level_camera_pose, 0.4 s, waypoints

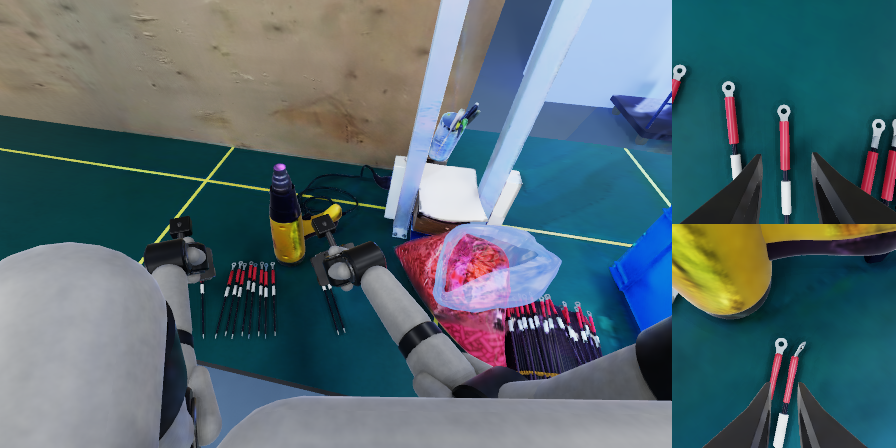R -15 637 494, -31 76 57, 88 1 47, 17. L -319 642 479, -16 82 55, 96 0 29, 31. Base. Camera 690, 1 71 70, 100 -2 0
R496659373469576557588501547017 L420660370484582555596500529031 B500500500

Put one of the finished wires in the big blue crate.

R498661368473576559591501540016 L420660370484582555596500529032
